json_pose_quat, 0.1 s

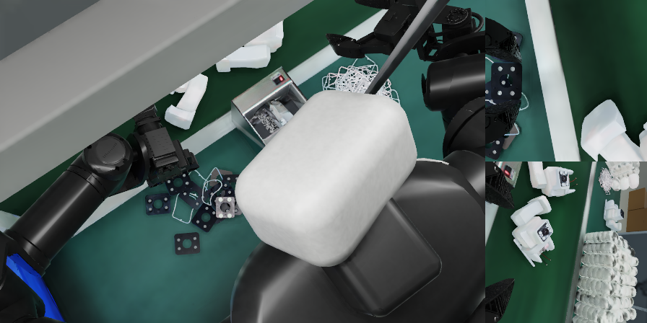R 375 -327 229, 77 24 -59, 29 -96 -1, 92. L 341 101 44, 2 -1 -100, -20 -98 1, 53. Camera 73 110 1128, 19 -13 -97, -57 -82 0
{"right": {"position": [0.375, -0.327, 0.229], "rotation": [0.073, -0.883, -0.129, -0.446], "gripper": 0.092}, "left": {"position": [0.341, 0.101, 0.044], "rotation": [0.006, 0.995, -0.102, 0.012], "gripper": 0.053}}

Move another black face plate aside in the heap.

{"left": {"position": [0.336, 0.122, 0.039], "rotation": [0.007, 0.995, -0.103, 0.010], "gripper": 0.042}}
